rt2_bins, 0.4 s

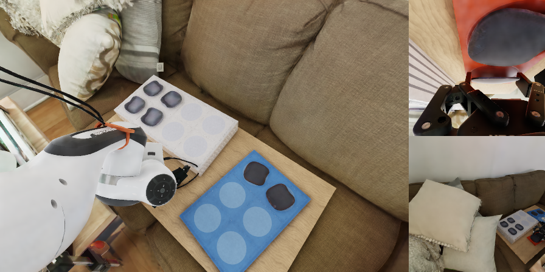R 275 -89 211, 1 71 -70, -100 1 0, 75. Camera 278 -518 880, 30 42 -86, 70 -71 -11

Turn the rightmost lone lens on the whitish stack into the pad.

0 128 128 128 128 128 128 138
